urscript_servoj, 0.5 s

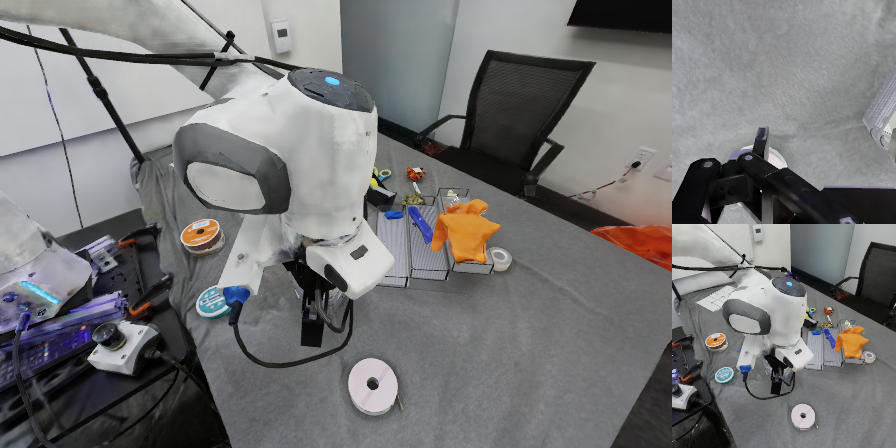R joints -49 28 2 -110 -3 130 -8, 397 -435 131, -12 9 -99, 62 78 0, 87. Camera 308 -656 537, 40 62 -68, 81 -58 -6
servoj([-0.8578, 0.4955, 0.0377, -1.9120, -0.0458, 2.2714, -0.1458])
rq_move(1)

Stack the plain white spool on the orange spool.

servoj([-0.8989, 0.6512, 0.0233, -1.7223, -0.0194, 2.3377, -0.1987])
rq_move(0)
